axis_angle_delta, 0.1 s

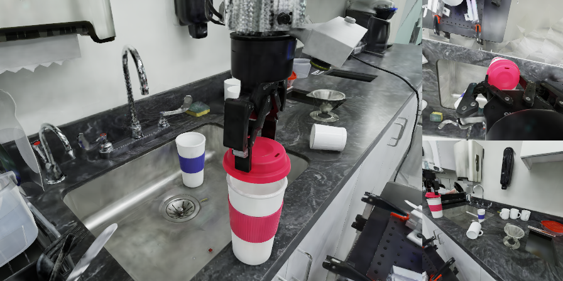R 309 283 200, -2 1 -100, -17 99 1, 81. Camera 133 572 410, 59 -65 -49, -75 -66 -2

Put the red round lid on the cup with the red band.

position: -0.2 -0.3 -1.1; rotation: -0.16 -0.63 -0.76 1.0; gripper: 4.1
